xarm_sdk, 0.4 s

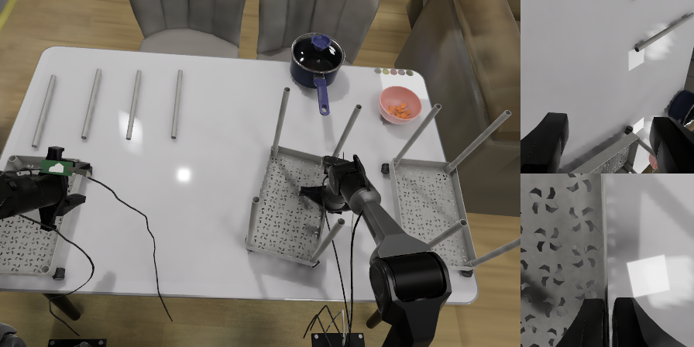R 388 -218 60, 10 -4 -99, -20 -98 2, 3. L 330 321 218, 59 -30 -75, 75 -13 65, 50. Camera -3 -2 919, 48 -4 -88, 5 -100 8
right.set_servo_cartesian([388.0, -217.7, 59.6, 179.1, -6.2, -11.3])
right.set_gripper_position(24)
left.set_servo_cartesian([329.7, 321.4, 218.0, 139.1, 8.5, 72.7])
left.set_gripper_position(462)

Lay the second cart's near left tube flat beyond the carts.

right.set_servo_cartesian([380.7, -200.2, 53.6, 178.7, -5.2, -11.3])
right.set_gripper_position(0)
left.set_servo_cartesian([312.9, 298.1, 223.4, 140.2, 16.7, 78.2])
left.set_gripper_position(466)
